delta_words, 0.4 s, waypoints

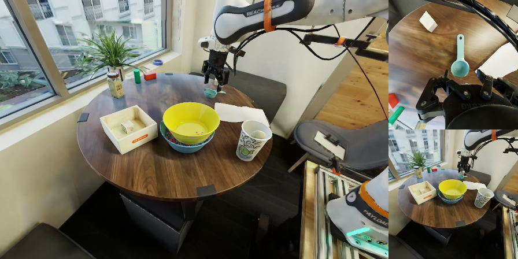R 120 353 705, 0 100 0, 60 0 -80, 85. Camera 413, 7 66 74, 100 -10 0

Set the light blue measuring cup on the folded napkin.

R left 3 down 34 away 3 tipaway 0 open 1
